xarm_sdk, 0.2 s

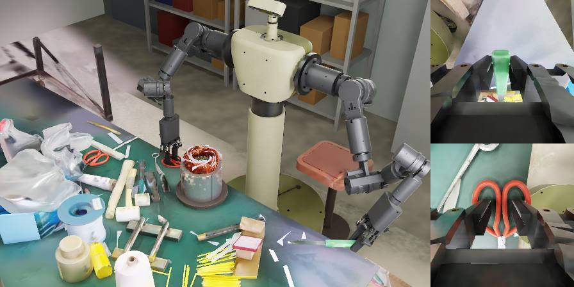R 356 -235 17, 1 0 -100, -100 -5 -1, 31. L 347 632 90, 36 -32 -88, 76 65 7, 21. Camera 1495 1055 1265, -61 -55 -56, -67 74 0
right.set_servo_cartesian([356.2, -235.3, 17.2, -179.4, 0.0, -87.1])
right.set_gripper_position(343)
left.set_servo_cartesian([347.3, 632.0, 90.2, 175.6, 28.4, 128.4])
left.set_gripper_position(231)

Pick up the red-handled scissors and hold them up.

right.set_servo_cartesian([356.2, -235.2, 14.2, -179.3, -0.1, -86.7])
right.set_gripper_position(0)
left.set_servo_cartesian([344.7, 632.6, 77.6, 176.9, 27.6, 128.5])
left.set_gripper_position(0)
